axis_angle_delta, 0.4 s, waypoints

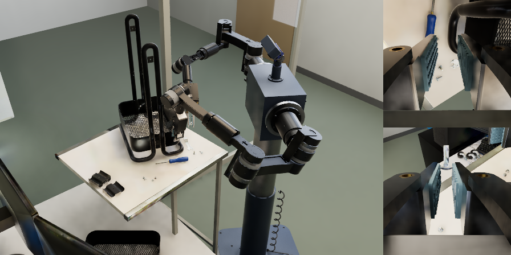R 376 -22 187, 1 84 -55, 100 -2 -1, 11. L 457 63 179, 8 -40 -91, 28 -87 40, 20. Camera 539 1559 1251, -9 -82 -56, -99 10 0

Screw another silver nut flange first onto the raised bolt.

right position: 0.0 0.0 0.0; gripper: 0.0
left position: 9.3 4.3 -9.6; rotation: 0.50 0.26 0.83 25.7; gripper: 2.2
